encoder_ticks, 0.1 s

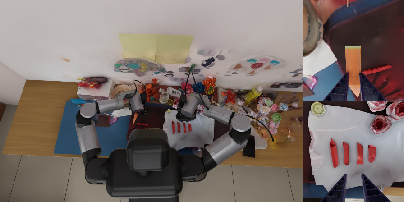R joints -90 -82 89 -120 -95 70 -33, 296 -257 135, 0 0 -100, 0 -100 0, 28. L joints -90 41 -82 -93 82 78 42, 382 66 98, 10 3 -99, -46 -89 -7, 20. Camera 7 -46 1308, 35 1 -94, -3 -100 -2
1023,1113,3062,683,969,2848,1678,28,1023,2515,1114,990,2985,2938,2526,20

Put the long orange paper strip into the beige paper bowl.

1023,1113,3062,683,969,2848,1678,27,1016,2531,1120,1010,2992,2937,2573,7
